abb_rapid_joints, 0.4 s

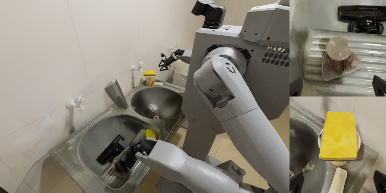R joints 8 -55 -7 106 -32 -39 38, 563 -400 188, 61 47 -63, 61 -79 1, 89. L joints -54 24 32 -135 42 54 -4, 260 449 79, 55 6 -83, 10 -99 0, 90. Camera -57 712 753, 48 -66 -58, -81 -58 0
T_ROB_R: MoveAbsJ [8.5,-55.3,-6.8,105.9,-32.0,-39.4,38.0], vmax, fine, tool0;
T_ROB_R: g_MoveTo 89.4;
T_ROB_L: MoveAbsJ [-54.3,24.2,31.6,-134.6,42.3,54.5,-4.3], vmax, fine, tool0;
T_ROB_L: g_MoveTo 89.6;

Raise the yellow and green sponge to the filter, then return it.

T_ROB_R: MoveAbsJ [3.8,-52.4,-1.3,103.8,-31.1,-40.6,33.9], vmax, fine, tool0;
T_ROB_L: MoveAbsJ [-50.5,25.7,27.4,-130.0,41.1,52.6,-5.1], vmax, fine, tool0;
T_ROB_L: g_MoveTo 89.3;
